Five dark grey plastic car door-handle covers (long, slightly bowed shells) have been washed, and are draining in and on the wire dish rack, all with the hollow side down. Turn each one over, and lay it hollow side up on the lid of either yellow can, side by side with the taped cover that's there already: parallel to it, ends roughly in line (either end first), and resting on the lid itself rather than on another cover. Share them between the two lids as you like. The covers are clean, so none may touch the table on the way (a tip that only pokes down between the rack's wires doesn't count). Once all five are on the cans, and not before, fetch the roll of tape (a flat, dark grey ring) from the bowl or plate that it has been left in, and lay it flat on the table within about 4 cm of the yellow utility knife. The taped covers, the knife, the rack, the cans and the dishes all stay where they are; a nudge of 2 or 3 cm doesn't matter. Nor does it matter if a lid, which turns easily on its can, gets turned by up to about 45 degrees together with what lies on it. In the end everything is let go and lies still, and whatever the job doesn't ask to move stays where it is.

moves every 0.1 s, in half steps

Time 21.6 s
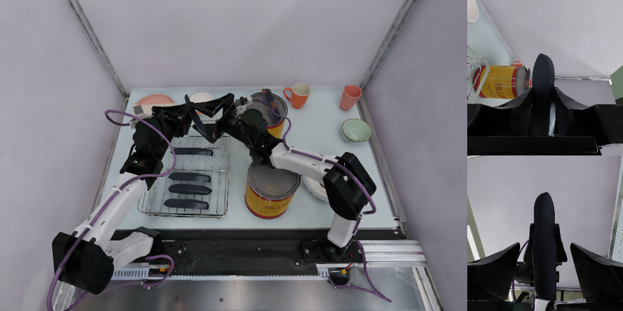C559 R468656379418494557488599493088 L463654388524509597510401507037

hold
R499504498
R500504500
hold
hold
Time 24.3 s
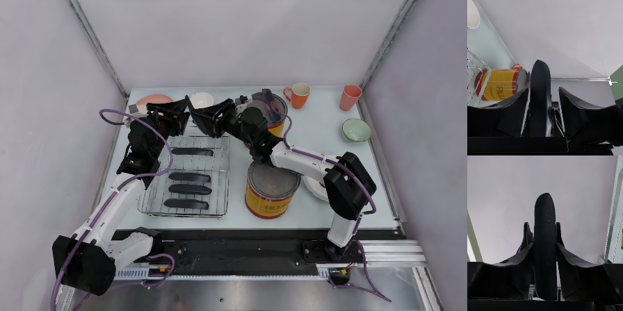C559 R469657381418497557492600494037 L458652388522507597512401504053

R576512518507504475490 L476534476510534528500
R577510505511504470490 L508558480508548536500
R571508494511500468490 L522570487509554540500
R566518490512500465490 L528572490510556542500
R566530493510500461490 L528570488513558542500
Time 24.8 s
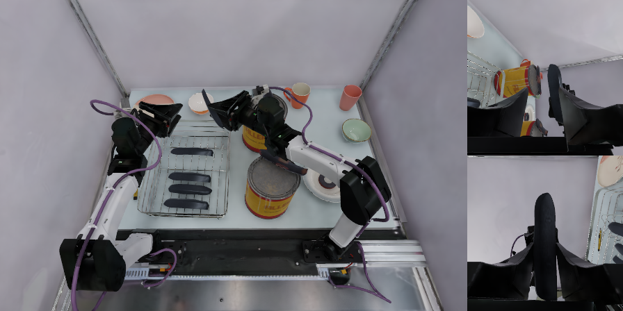C559 R482656385420505560507600501037 L454657387539506592530405493053

R568536496508502460490 L526566484514558541500
R569534498507502458490 L522562482517558542500
R570530495508502460490 L522558482519556541500
R569522493510502459490 L520550483519556541500
R567514494511500460490 L517540483523556540500
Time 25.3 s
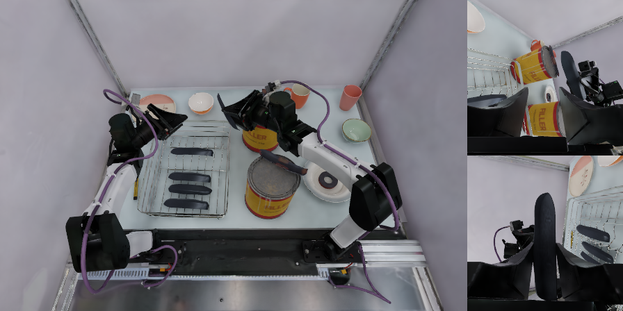C559 R494662387425521563531595505037 L455667387561512579547415476053

R568506496514500461490 L514534485523556540500
R568500499515500462490 L512544482520554539500
R568502496515502462490 L511552480515554538500
R568502496515502462490 L508558477512554538500
R568502496515502462490 L507560475512554538500
